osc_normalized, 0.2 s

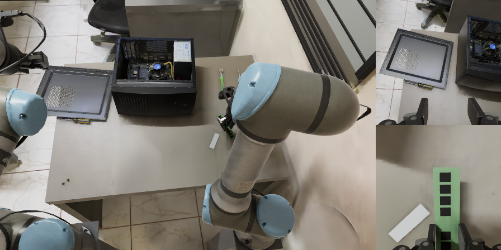R 430 -306 61, -3 7 -100, 30 -95 -8, 29. L 429 326 498, 52 -11 -84, 4 -99 15, 50. Camera -110 4 1079, 48 -11 -87, -12 -99 6

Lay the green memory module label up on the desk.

[-0.036, 0.241, 0.204, 0.234, 0.107, 0.026, 0.99, 0.245, -0.207, -0.093, -0.217, -0.084, 0.069, -0.13]
